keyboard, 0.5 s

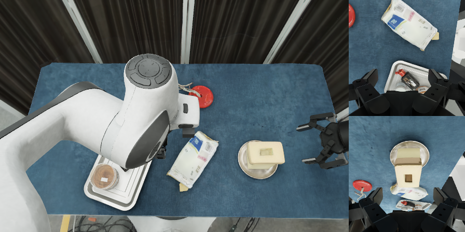R 358 674 176, -60 80 1, -2 0 -100, 85. L -41 631 192, 0 100 0, -1 0 -100, 85. Camera 859, -1 93 37, 100 1 0

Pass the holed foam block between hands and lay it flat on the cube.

esc
